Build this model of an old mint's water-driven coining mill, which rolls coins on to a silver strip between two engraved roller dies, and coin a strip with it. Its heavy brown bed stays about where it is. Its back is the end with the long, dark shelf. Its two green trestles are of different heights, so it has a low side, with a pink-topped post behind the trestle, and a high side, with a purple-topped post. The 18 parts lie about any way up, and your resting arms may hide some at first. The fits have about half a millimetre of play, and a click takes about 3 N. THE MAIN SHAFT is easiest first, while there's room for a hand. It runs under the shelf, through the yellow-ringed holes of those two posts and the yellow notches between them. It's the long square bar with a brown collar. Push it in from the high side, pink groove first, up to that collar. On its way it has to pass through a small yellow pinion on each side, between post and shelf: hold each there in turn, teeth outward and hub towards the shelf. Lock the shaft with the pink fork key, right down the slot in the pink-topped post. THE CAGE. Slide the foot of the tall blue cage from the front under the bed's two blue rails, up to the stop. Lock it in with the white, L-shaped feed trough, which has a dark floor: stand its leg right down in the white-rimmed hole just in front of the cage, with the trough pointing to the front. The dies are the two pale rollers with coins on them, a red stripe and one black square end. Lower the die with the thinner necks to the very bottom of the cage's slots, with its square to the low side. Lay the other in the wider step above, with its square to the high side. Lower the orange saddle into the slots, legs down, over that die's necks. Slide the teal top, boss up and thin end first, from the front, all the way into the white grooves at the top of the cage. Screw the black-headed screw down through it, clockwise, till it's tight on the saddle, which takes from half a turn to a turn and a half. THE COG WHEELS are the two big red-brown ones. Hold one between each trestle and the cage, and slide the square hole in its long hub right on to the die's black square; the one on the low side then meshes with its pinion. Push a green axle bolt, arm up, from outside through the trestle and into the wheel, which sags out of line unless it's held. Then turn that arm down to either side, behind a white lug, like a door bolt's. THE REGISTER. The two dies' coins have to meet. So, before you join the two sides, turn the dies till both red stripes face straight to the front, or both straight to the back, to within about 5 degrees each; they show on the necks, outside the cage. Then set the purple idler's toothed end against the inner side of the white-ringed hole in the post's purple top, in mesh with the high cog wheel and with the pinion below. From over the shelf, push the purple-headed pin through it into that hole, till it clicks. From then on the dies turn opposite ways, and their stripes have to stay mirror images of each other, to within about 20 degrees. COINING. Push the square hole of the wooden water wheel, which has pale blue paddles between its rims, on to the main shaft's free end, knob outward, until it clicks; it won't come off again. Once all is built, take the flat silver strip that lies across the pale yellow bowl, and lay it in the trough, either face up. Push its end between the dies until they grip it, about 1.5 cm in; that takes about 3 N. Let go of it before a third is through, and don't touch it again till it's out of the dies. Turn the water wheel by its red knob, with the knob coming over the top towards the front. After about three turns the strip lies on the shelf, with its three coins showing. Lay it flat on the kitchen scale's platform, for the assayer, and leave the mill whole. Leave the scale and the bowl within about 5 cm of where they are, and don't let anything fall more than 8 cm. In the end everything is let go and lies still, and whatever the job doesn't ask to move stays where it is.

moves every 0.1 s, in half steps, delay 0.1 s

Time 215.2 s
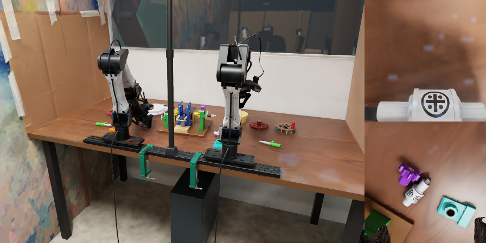C521 R570589553506597523523521405059 L451635597525591533581500441093

hold
hold
L500500500500500500487
L501500502500500500487
L501500502500500500494
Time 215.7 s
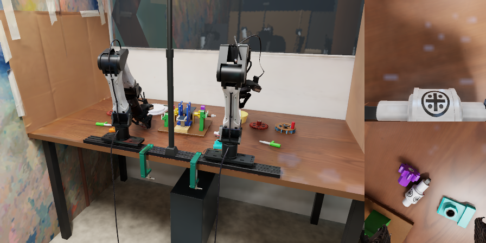C521 R570589553506597523523521405059 L451635597525591533581500441085

hold
hold
hold
L500500500500500500460
L500500500500500500460
L500500500500500500460
